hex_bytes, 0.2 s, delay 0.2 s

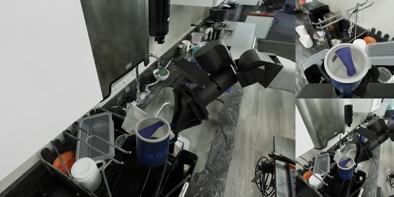R 69 347 309, -79 50 -34, -36 6 93, 11. Camera 784, -1 61 79, 100 2 0

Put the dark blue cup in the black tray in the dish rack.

7A77F28A3800800800FFF
